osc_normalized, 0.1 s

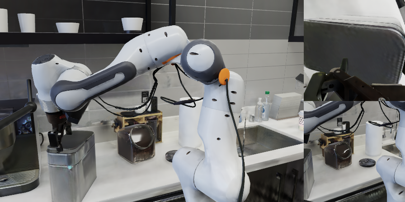R 373 390 238, 32 -12 -94, -85 40 -35, 83. Camera -591 382 617, 92 -32 -23, -33 -94 0

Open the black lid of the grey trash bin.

[0.000, 0.003, -0.001, 0.000, 0.000, 0.000, -1.00]
